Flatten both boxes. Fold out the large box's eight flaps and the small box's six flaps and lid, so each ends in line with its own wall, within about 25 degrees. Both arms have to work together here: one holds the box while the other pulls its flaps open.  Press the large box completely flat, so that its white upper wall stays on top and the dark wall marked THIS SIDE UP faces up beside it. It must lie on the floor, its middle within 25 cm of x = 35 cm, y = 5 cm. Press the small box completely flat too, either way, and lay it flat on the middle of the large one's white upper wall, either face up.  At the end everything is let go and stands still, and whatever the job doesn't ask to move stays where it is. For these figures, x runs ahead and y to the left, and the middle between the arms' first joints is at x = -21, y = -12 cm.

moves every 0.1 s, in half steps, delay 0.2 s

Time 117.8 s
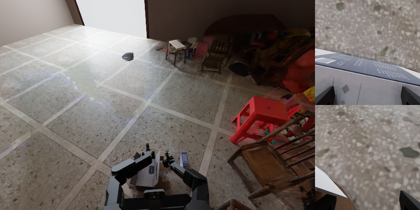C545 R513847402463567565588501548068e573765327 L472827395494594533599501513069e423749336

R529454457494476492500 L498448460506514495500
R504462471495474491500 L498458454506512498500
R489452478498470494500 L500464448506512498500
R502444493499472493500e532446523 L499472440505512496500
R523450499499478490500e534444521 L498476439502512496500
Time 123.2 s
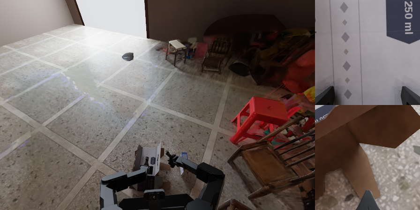C545 R518827387451579536560501580000e593746330 L470838373505593537599499489069e410760324

L487584516498494507500
L485584504497494505500
L486578499495496504500
L484572493494494505500
L485550489497494505500
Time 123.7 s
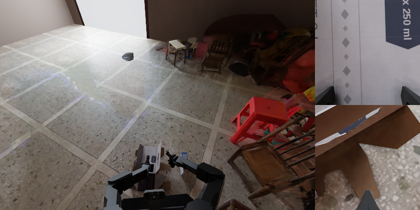C545 R518827387451579536560501580000e593746330 L470854381505591540599499489069e420765324

L487544485497496505500
L490544485
L491544484
L493540482
L492538481497498503500
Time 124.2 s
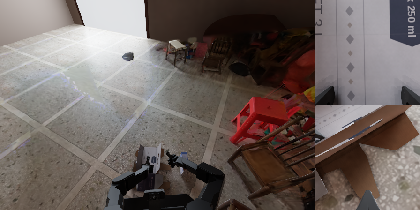C545 R518827387451579536560501580000e593746330 L470860382504591541599500490069e425767324

L492530481
L493530477
L498530476
L500532472
L500528472
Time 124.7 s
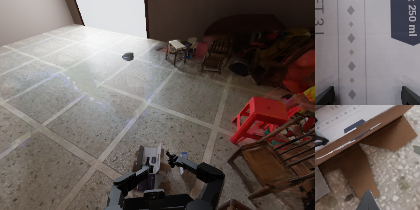C545 R518827387451579536560501580000e593746330 L469863382503591542600501490069e428768323

L499524474
L501522476
L501522476
L501522476
L501522476
L499522477
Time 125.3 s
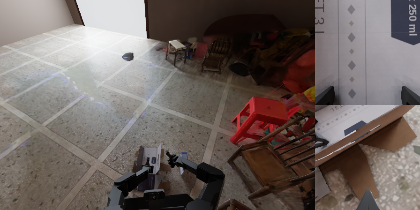C545 R518827387451579536560501580000e593746330 L469863382503591542600501491069e428768323

L499520477
L496520477
L496520477
L496520477
L498520476
L496520477
R473490505 L498520476
R444480511 L498520476
R415468514 L498520476
R421472506502496506500 L496520477
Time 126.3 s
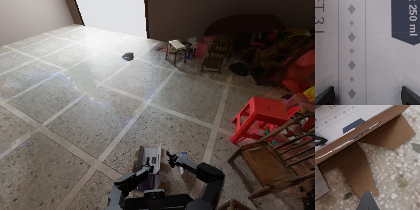C545 R518827388454581536562500578000e592746331 L470863382503591542600501491069e429768323

R429484505502498506500 L496520477
R434496511 L496520477
R412498517 L498520476
R435494513 L496520477
R473522512 L490492485
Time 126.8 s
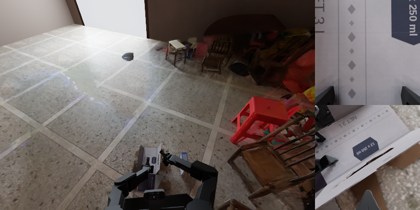C545 R499824389451579536560501580000e583748336 L470863382503591542600501491069e428768323

R499552511 L485464492
R505556506 L487458500
R518552487495500497500 L482454515
R542554478493500495500 L479446525
R568562482492504491500 L473440530506504498500
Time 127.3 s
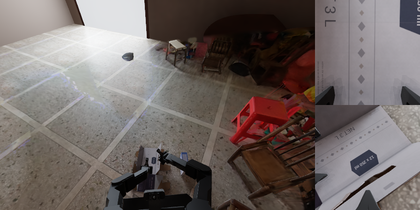C545 R496828393449578537560501580000e576751338 L466860379502593537600501493069e422767322

R561550485494504492500 L475456523
R568560484494506490500 L470464517
R564568480494504492500 L463464515
R567578477492504491500 L450458521
R570588478491506489500 L444476524
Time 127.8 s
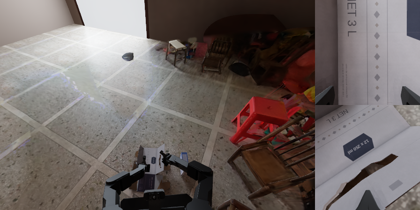C545 R506836393452580537562501579000e578752336 L460853381503592538600500491069e414763323

R563590481491506489500 L453496519
R554588483494506490500 L456510513
R528588484492504491500 L453524513
R509592477491502492500 L448534513501494504500
R506590479492504491500 L450540506498494504500
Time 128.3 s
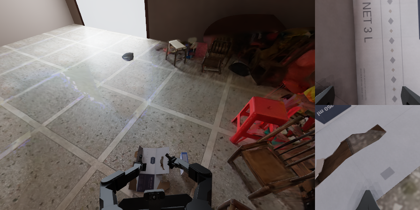C545 R520853392458584535565501576000e574756334 L452852384506592540599499488069e409761322

R508570472494504492500 L466554500
R510550471495502494500 L479564500
R505530475 L489552493
R497520481 L490534485498496504500
R491516461 L493518467
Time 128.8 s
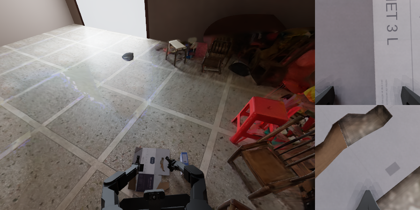C545 R522865390462586534567500574000e566761334 L446864385504592540599500490069e412763321

R492516441 L493516445
R490514420495496504500 L499516428
R507514421 L498518420494502500500
R506510448 L502518441494504500500
R499512467 L502518459494504500500
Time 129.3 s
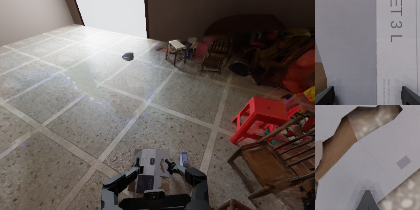C545 R521865381462586534567500574000e571762331 L445863379503591542600500493069e410765319

R497468490 L500474482494504502500
R496426501 L496434493494502502500
R495436507e543464508 L502438509
R493462519505500506500e515478511 L508458525509506498500
R494494502 L510480518507504499500
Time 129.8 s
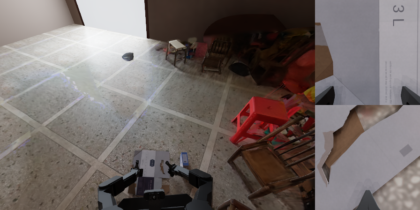C545 R522858379462587532567502574000e578760329 L443858373502593537600501493069e404764316

R495506488 L508488509
R494506487 L506488508
R494506487 L506488508
R495506488 L504490507
R499506490 L501494507
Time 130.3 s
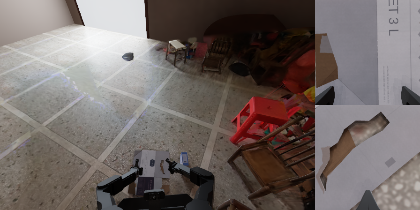C545 R521855381462586533566501575000e580757331 L445857374503592539600501492069e402763316

R499506490 L501494507
R498504494 L498496504
hold
hold
hold
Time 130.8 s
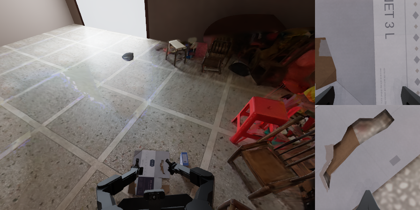C545 R521856380462587532566501575000e581757330 L445856375503592540600501492069e402763317

hold
R507456505493512495540
R511414509486524493540
R502378521488524502540
R505370540492526499540
R514388548493528498540
R521412540492526499537
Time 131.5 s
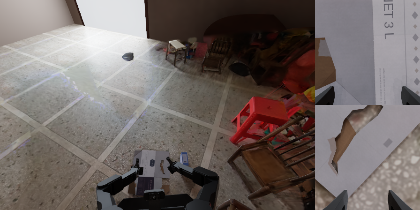C545 R525842379476594525580505560058e587753330 L445856375503592540600501491069e402763317

R544438539488528495520
R557448546488530495507
R564454554489532493500
R571462556489534491500
R578468555489534491500
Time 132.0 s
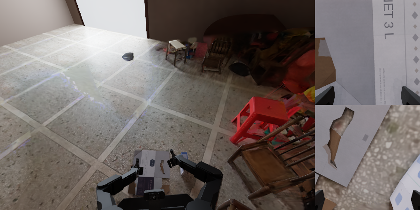C545 R533829384485598515592508538093e591746332 L445856375503592540600501491069e402763317

R576468556489534491500
R579476554489534491500
R574484550491532492500
R553490539493524495500
R534500528499514498500
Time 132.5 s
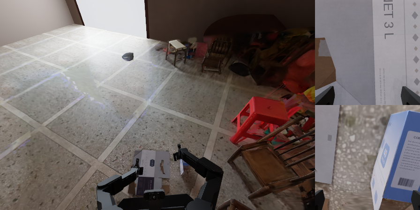C545 R551827391497600504599503511093e591742334 L445856375503592540600501491069e402763317

R519506523500508500500
R515510518498508501500
R513510515498508501500
R510506515500506500500
R504504515500506500500
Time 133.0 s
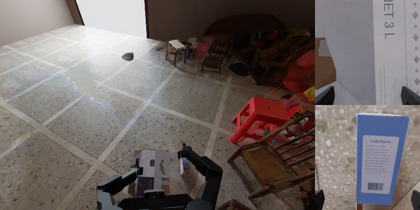C545 R560830394500600501600500502093e590741335 L445856375503592540600501492069e402762317

R502504512
R502504512500504503500
R505506509
R505506509498506501500
R497502505
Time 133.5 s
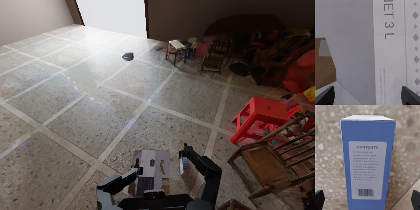C545 R563832395500600500600500500093e589742336 L445856375503592540600501492069e402762317

R490500506
R490498506
R490498506
R490498506
R493498504
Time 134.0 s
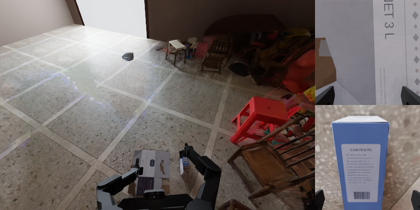C545 R563832395500600499600500499093e589742336 L445856375503592540600501492069e402762317

R497498503
hold
hold
R500524503
R498544501
R498554494
